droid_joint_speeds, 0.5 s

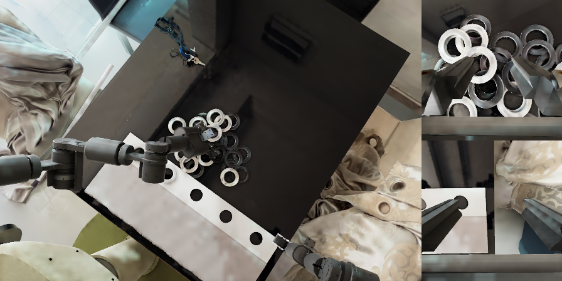R joints -50 59 86 -105 41 140 15, 398 -428 130, 0 -1 -100, 0 -100 1, 78. L joints -127 -113 151 -66 -3 78 -40, 562 -19 53, 46 -23 -86, -45 -89 0, 51. Camera 365 -145 1202, 16 11 -98, 58 -82 0

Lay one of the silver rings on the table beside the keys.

[0.00, 0.00, 0.00, 0.00, 0.00, 0.00, 0.00, 0.00, -0.03, -0.01, 0.03, 0.10, -0.03, -0.08, -0.02, 0.61]
